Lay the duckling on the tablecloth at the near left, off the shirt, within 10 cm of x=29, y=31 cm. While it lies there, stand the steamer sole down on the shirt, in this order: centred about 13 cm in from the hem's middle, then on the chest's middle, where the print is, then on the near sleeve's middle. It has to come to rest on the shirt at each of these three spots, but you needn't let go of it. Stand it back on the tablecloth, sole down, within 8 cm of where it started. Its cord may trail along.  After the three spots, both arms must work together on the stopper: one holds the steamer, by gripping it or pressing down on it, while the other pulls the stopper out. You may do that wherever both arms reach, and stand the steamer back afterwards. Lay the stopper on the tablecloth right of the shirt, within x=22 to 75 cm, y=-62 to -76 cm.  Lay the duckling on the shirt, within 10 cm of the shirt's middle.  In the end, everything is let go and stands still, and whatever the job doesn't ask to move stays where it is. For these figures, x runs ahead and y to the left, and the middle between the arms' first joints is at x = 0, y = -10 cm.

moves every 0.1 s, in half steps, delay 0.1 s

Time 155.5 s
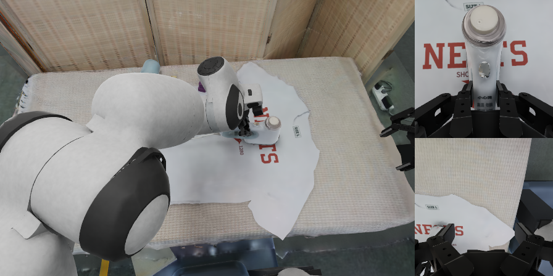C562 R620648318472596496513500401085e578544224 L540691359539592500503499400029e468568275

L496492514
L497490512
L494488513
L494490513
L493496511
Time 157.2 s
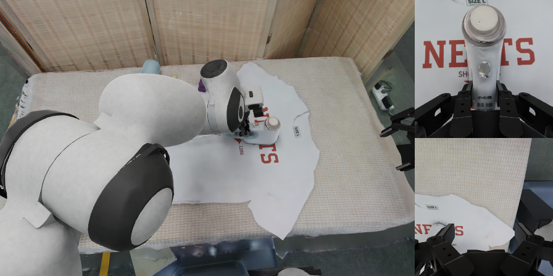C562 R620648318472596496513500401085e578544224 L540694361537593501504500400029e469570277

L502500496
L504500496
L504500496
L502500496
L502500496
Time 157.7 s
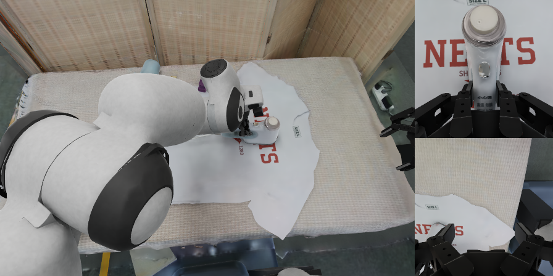C562 R620648318472596496513500401085e578544224 L540694361537593501504500400029e468570277

L502500496
L502500496
L502500496
L502500496
L502500496
L502500496
L502500496
L502500496
L502500496
L502500496
L502500496
L502500496
L502500496
L502500496
L502500496
L502500496
L502500496
L502480496
L500460496
L505432478
L505406460
L508406434500498500490
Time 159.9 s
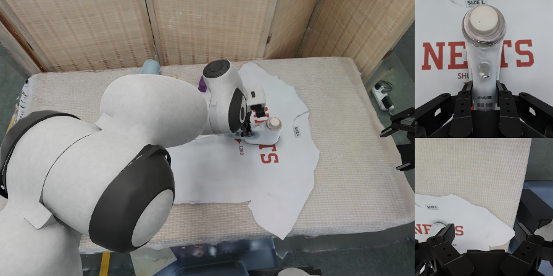C562 R620648318472596496513500401085e578544224 L542693360537593501504500400029e469570276

L502416412
L499434393
L490450412
L488458414502496498490
L490462414502494496490
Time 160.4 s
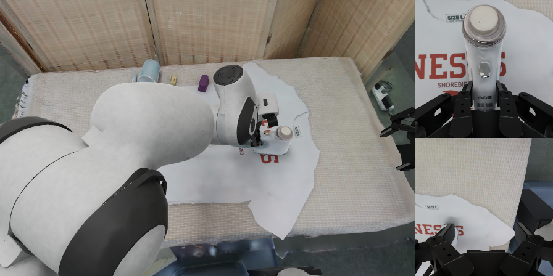C562 R620648318472596496513500401085e578544224 L547686346536593500503498400029e469563268

L495462409502492496490
L495460425502492496490
L497456419503494494490
L500456417503492494490
L501456409503492494490
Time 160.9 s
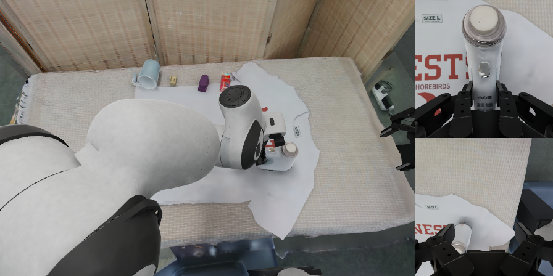C562 R620648318472596496513500401085e578544224 L549687332535594500504498400029e469558262

L495458425503492494490
L495458423503494494490
L495458421503492494490
L496460413504492496490
L494460429504492496490
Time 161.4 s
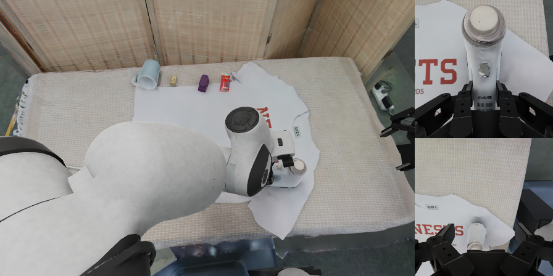C562 R620648318472596496513500401085e578544224 L553686317535594500505498400029e469555256

L495466425504492496490
L493470427502492496490
L491474437503492494490
L488484448502492496490
L486494464504494496490
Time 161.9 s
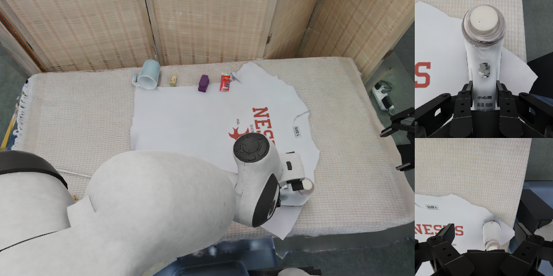C562 R620648318472596496513500401085e578544224 L556687301535594500506498400029e470553250

L484490482504494496490
L485496494504494496490
L486500500504494496490
L487506505503494494490
L489504505503496494490
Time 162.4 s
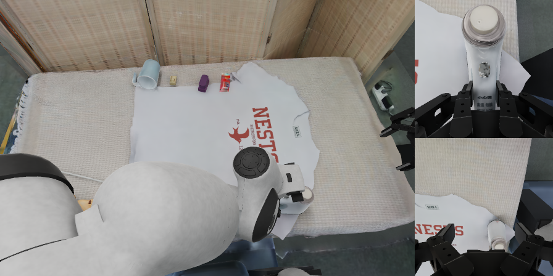C562 R620648318472596496513500401085e578544224 L555690298535594501508498400029e471553250

L491504507
L488504513
L488504517
L490504517
L490504517
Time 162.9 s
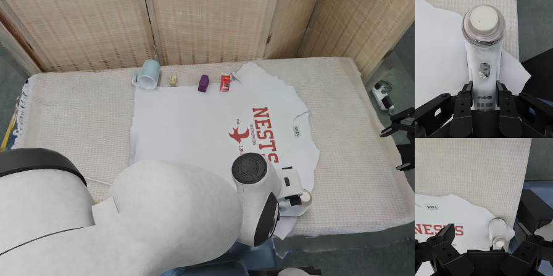C562 R620648318472596496513500401085e578544224 L555693296536593501508498400029e472554252

L492500517
L490500515
L490498515
L490498515
L490498515
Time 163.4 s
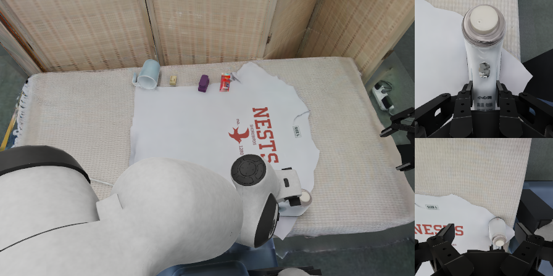C562 R620648318472596496513500401085e578544224 L555694297536593502508499400029e472555252

L490498515
L490498515
L492498513
L495498509
L500498504
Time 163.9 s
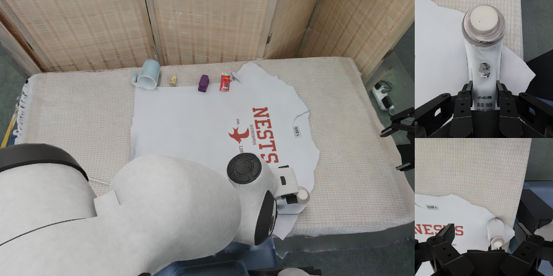C562 R620648318472596496513500401085e578544224 L554694298537593503509499400029e472555253

hold
L502498498
L502498498
L502498498
L502498498
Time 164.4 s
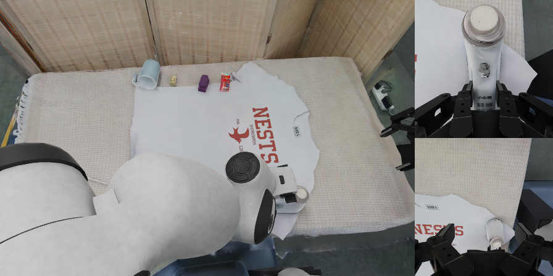C562 R620648318472596496513500401085e578544224 L553694299537593503509499400029e471555253

L502498498
L502498498
L502498498
L502500498
L500504500
hold
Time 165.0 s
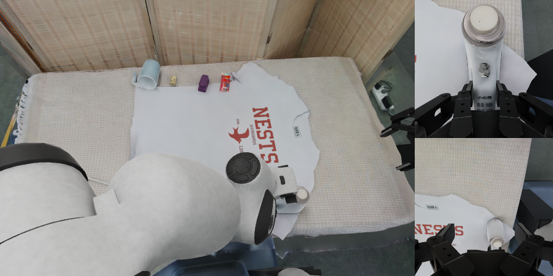C562 R620648318472596496513500401085e578544224 L554694299537593503509499400029e472555253

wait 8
L500506500
L500508500
L500508500
L500508500
L500508500
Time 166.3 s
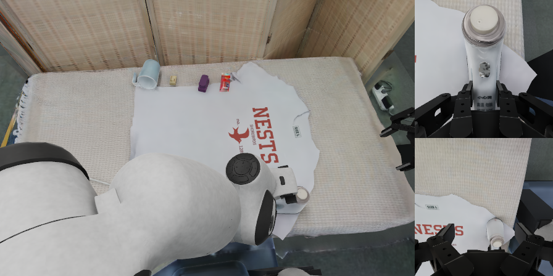C562 R620648318472596496513500401085e578544224 L554694299538593503509500400029e472555253

L500508500
L500508500
L500508500
L500508500
L500506500
L500506500
L500506500
L500506500
L500506500
R483508494500496498460 L500506500
R465516488500490498460 L500506500
R440526477500482496460 L500506500
R425534471500478496476 L498506500
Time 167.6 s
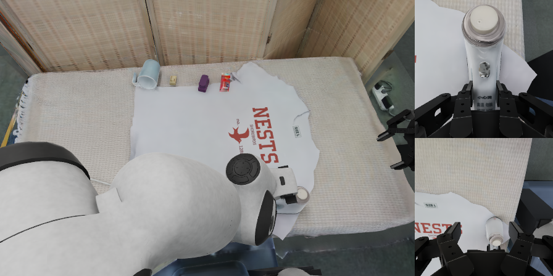C562 R618648317472596495515500401061e578545223 L554694299538593503509500400029e472555254

R421540467503476492491 L498506500
R422542463503474490500 L498506500
R424542461505472489500 L498506500
R424542461505470489500 L498506500
R445532471505478489500 L498506500
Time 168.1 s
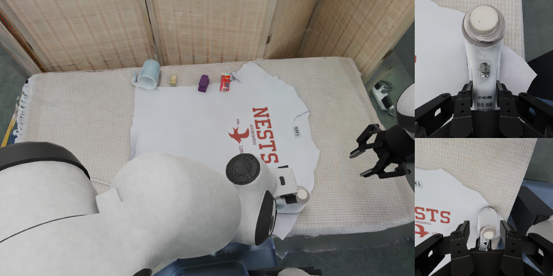C562 R602655311472596491529499404044e577546216 L554694299538593503509500400029e472555254

R443532475505478489500 L498506500
R440534477505476489500 L498506500
R433538474505472489500 L498506500
R446532480505476489500 L498506500
R452534482505482491500 L498506500
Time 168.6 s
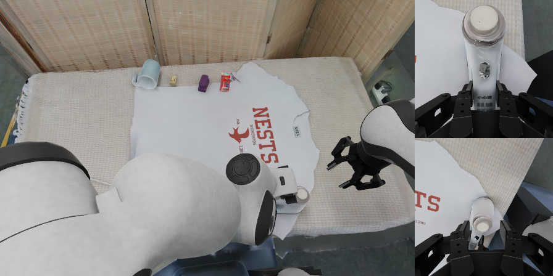C562 R589661306475596488541500409044e576547209 L554694299538593503509500400029e472555254

R461532485505486491500 L498506500
R465532488505490491500 L498506500
R471530491505492491500 L498506500
R474526495503494492500 L498506500
R478522497503496492500 L498506500
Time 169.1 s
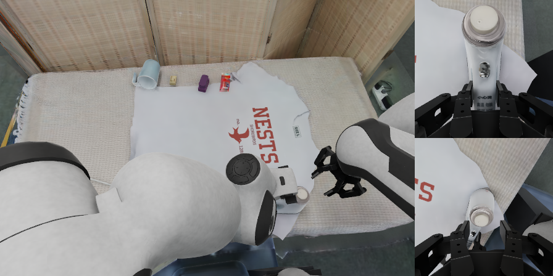C562 R580667302477597488548500412044e576548206 L554694299538593503509500400029e472555254

R482518500503498492500 L498506500
R484516502503500492500 L498506500
R484516502503502492500 L498506500
R484516502503502492500 L498506500
R482516502503502494500 L498506500
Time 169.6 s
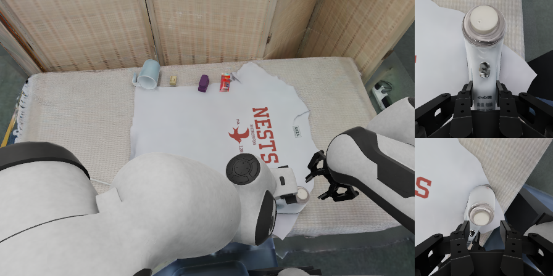C562 R578670301478597487550500413044e576548206 L554694299538593503509500400029e472555254

R485512504503502494500 L498506500
R489508505503502494500 L498506500
R493504507503502494500 L498506500
R493502507503502494500 L498506500
R493502507503502494500 L498506500
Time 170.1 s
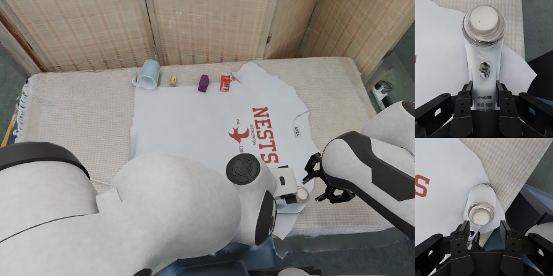C562 R577671301478597487550500413044e576548207 L554694299538593503509500400029e472555254

R493502507503502494500 L498506500
R495502505503502494500 L498506500
L498506500
L498506500
R504500498 L498506500
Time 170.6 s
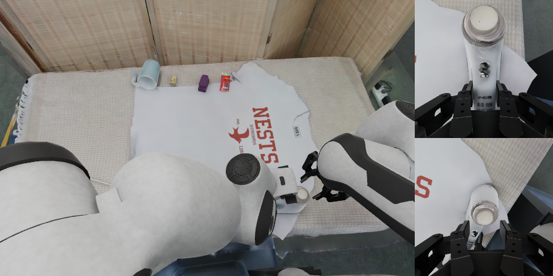C562 R575672302480597489549500413044e577548207 L554694299538593503509500400029e472555254

R504500498 L498506500
L498506500
L498506500
L498506500
L498506500
L498506500
L498506500
L498506500
R500516500 L498506500
R498530500 L498506500
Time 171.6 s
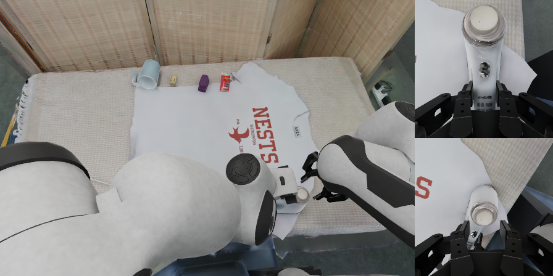C562 R576672302481598489549500413044e577549206 L554694299538593503509500400029e472555254

R496532500 L498506500
R496536498 L498506500
R496536500 L498506500
R498536502494498499500 L498506500
R498532504494498499500 L498506500
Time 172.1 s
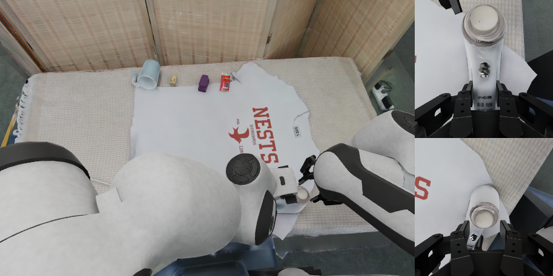C562 R575675301480598492548502412044e577549206 L554694299538593503509500400029e472555254

R498530504494498499500 L498506500
R498530504494498499500 L498506500
R498530504494498501500 L498506500
R498530504494498501500 L498506500
R498524504494498501500 L498506500
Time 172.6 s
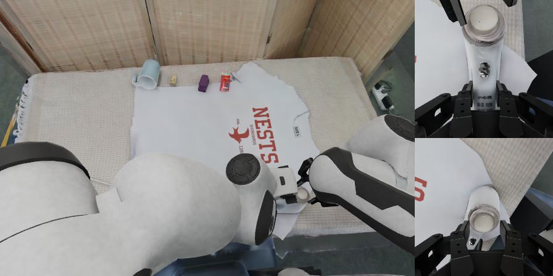C562 R574679300481598491548501412044e578547210 L554694299538593503509500400029e472555254

R497520506 L498506500
R497516506 L498506500
R499514506 L498506500
R499512506 L498506500
R499512506 L498506500
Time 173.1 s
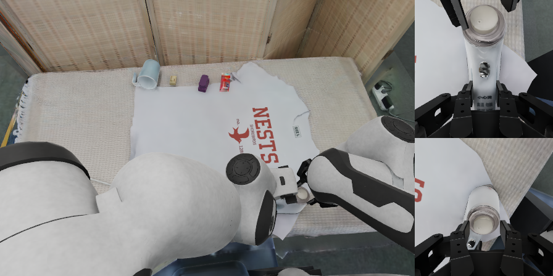C562 R574680300481598490548501412044e578547212 L554694299538593503509500400029e472555254

R499510506 L498506500
R499508506 L498506500
R499504508 L498506500
R501500508 L498506500
R501496506 L498506500
